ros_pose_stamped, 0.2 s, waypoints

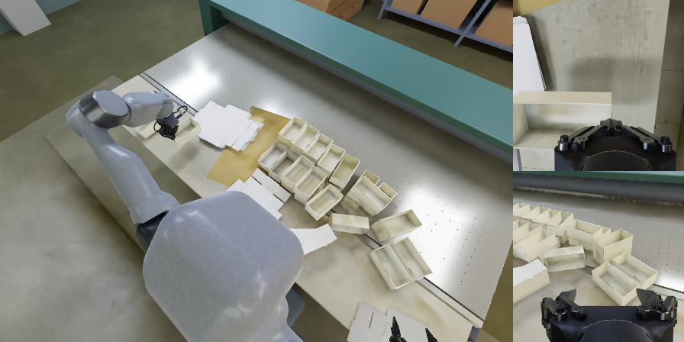R 298 -442 260, 75 33 -57, 39 -92 -1, 89. L 311 722 116, 5 18 -98, -100 -3 -5, 3. Camera 14 -103 1092, 39 34 -86, 67 -75 0
right_pose: {position: {x: 0.2980, y: -0.4420, z: 0.2602}, orientation: {x: -0.868, y: -0.175, z: -0.454, w: 0.098}}
right_gripper: {position: 0.0894}
left_pose: {position: {x: 0.3114, y: 0.7216, z: 0.1156}, orientation: {x: -0.716, y: 0.692, z: 0.045, w: 0.082}}
left_gripper: {position: 0.0026}

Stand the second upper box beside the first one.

left_pose: {position: {x: 0.2866, y: 0.7890, z: 0.1125}, orientation: {x: -0.720, y: 0.687, z: 0.050, w: 0.086}}
left_gripper: {position: 0.0011}
